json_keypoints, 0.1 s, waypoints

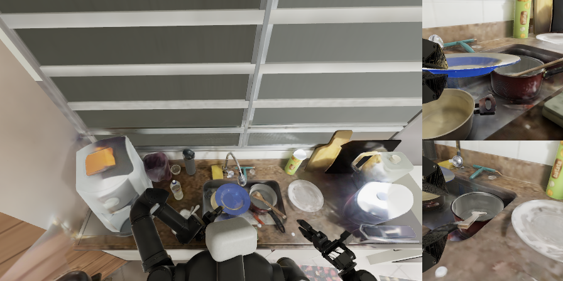R 270 -429 248, 74 35 -58, -47 -35 -81, 50. L 381 -7 201, 64 -63 -44, -33 29 -90, 5. Camera -40 46 1378, 63 1 -77, 0 -100 -2
{"right": {"points": [181.7, -471.0, 317.6, 286.6, -416.4, 276.9, 253.9, -441.0, 220.1]}, "left": {"points": [304.4, 69.4, 253.5, 377.1, -3.0, 190.0, 385.2, -10.1, 212.2]}}

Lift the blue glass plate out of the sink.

{"right": {"points": [180.9, -471.6, 318.2, 285.8, -417.1, 277.4, 253.2, -441.4, 220.8]}, "left": {"points": [308.2, 52.1, 267.7, 374.6, -39.5, 226.5, 377.9, -43.6, 245.8]}}
